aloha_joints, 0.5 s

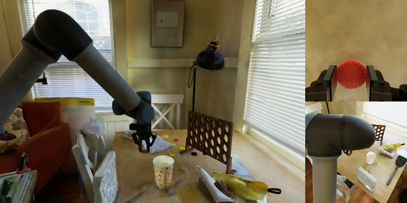R joints -167 -52 100 -137 -90 143, 579 268 59, 0 0 -100, -76 65 0, 29. Camera 278 -531 501, 39 89 -21, 92 -40 0
[-2.919, -0.908, 1.742, -2.399, -1.571, 2.497, 0.34]

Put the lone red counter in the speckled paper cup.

[-3.115, -1.161, 1.808, -2.216, -1.577, 2.301, 0.00]
